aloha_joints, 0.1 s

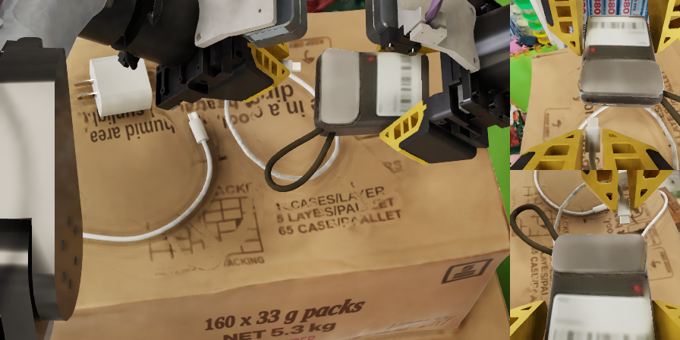R joints -5 122 86 -61 -49 -98, 383 -70 76, -1 76 -65, 100 0 -1, 66. L joints -1 122 86 -50 51 86, 405 21 84, 3 -77 -64, -100 -2 -3, 9. Camera -12 4 851, 39 4 -92, 1 -100 -4
[-0.025, 2.127, 1.509, -0.870, 0.882, 1.502, 0.10, -0.090, 2.138, 1.507, -1.061, -0.859, -1.713, 0.71]

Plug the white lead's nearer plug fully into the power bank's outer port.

[-0.028, 2.118, 1.491, -0.861, 0.876, 1.489, 0.00, -0.090, 2.138, 1.507, -1.061, -0.859, -1.713, 0.26]
